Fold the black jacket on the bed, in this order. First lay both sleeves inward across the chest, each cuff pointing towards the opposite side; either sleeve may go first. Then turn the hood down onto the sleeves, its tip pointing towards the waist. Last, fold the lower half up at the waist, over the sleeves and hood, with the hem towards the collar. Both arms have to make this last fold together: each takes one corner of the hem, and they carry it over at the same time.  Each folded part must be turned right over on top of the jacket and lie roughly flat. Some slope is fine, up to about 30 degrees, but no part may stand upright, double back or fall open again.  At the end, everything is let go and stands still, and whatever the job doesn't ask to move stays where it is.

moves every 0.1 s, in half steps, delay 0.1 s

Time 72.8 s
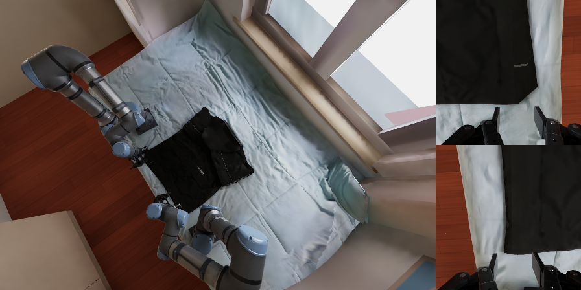C578 R433806204510598485584500554049 L373806298495599509415500447050

R516642477 L489644514
R516614482 L490616513
R514588485 L493590512
R509556489 L495558509
R507534492 L496534507
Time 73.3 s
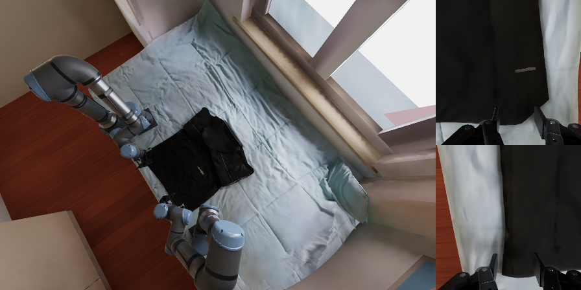C578 R435824201510598485584500554049 L372824300494599509416500446050

R503518495 L497518505
R502508497 L498508503
R501504498 L499504502
hold
hold
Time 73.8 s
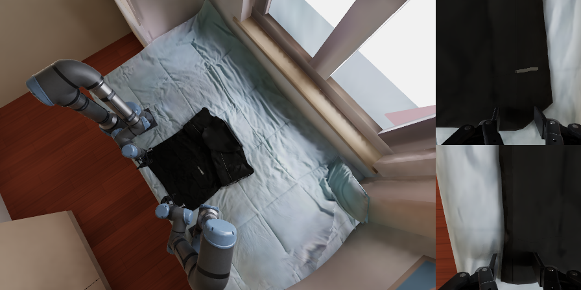C578 R435826201510598485584500554049 L372827300494599509416500446050

hold
hold
R500500500500500500460 L502500501500500500460
R500502500500500500460 L502500504500500500460
R500502500500500500460 L502502504500500500460
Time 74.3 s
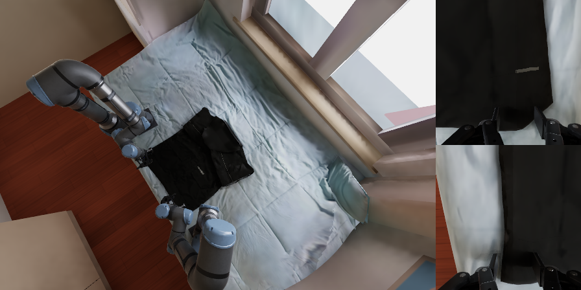C578 R435826201510598485584500554049 L372827301494599509416500446050

L502502504
R500502500500500500460 L502502501500500500460
R500502500500500500474 L502502501500500500474
R503498499500500500486 L502502501500500500488
R503498499500500500490 L500500500500500500490
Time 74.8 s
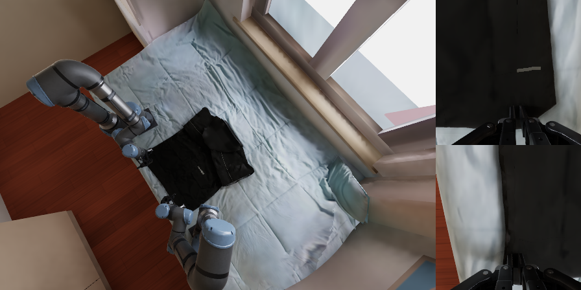C578 R435826201509598485584500554009 L372827301494599509416500446009

R504498500500500500491 L500500500500500500492
R504500500498500499492 L500500500500500500492
R502500501499500497492 L499500502500500500492
hold
hold
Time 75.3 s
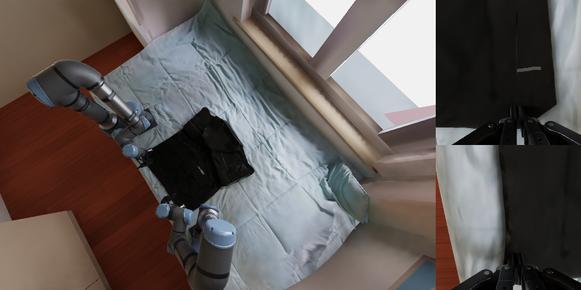C578 R435826201510598485584500554008 L372827301494599509416500446008

hold
hold
hold
hold
hold
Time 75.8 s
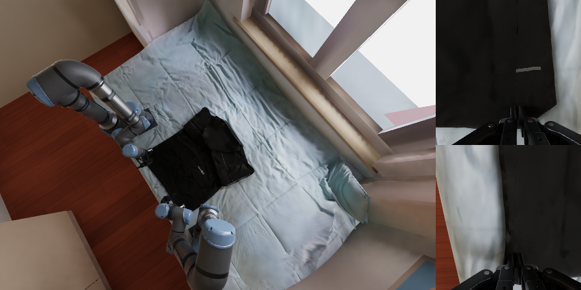C578 R435826201510598485584499554008 L372827301494599508416500446008

R505482503 L502482504
R507464504 L504464505
R519416511 L516416512
R529374518 L528374519
R549334532 L549334532
R566308542500500504492 L565306544
